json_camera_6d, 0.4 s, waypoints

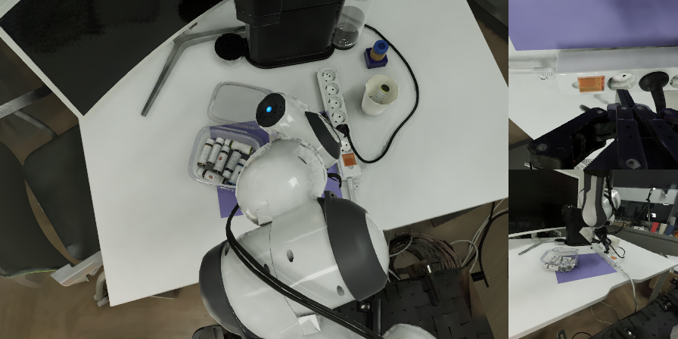R 207 -63 1135, 52 15 84, -12 -96 24, 0. Camera 1163, 0 -29 -96
{"arm": {"position": [0.207, -0.063, 1.135], "rotation": [-0.845, 0.226, 0.485, -0.119, -0.963, 0.241], "gripper": 0.000}}

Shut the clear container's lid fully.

{"arm": {"position": [0.144, -0.087, 1.132], "rotation": [-1.000, -0.021, 0.023, 0.026, -0.975, 0.223], "gripper": 0.000}}
